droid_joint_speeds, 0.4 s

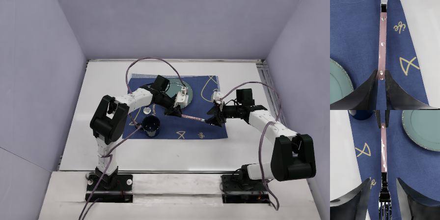R joints 6 78 44 -21 -57 -51, 279 -150 132, 22 87 -45, 97 -24 0, 44. L joints -32 112 76 -24 53 55, 312 -20 101, -17 -84 -52, -98 20 0, 12. Camera -178 53 960, 51 0 -86, 0 -100 0

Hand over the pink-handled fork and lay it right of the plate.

[0.14, 0.11, -0.05, 0.27, 0.10, 0.14, 0.54, 0.00, 0.00, 0.00, 0.00, 0.00, 0.00, 1.00]
